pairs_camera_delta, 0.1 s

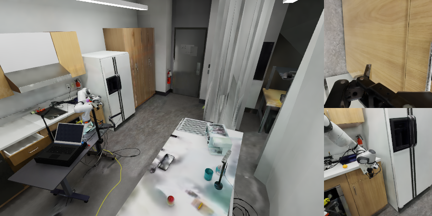R -1354 23 3078, -48 70 53, -79 -61 9, 88. Camera 1543, 0 -88 -48

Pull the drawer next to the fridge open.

position x=+40 y=+10 z=-21 rotation rx=-3.8 ry=+3.9 rz=-5.6 grip=+1
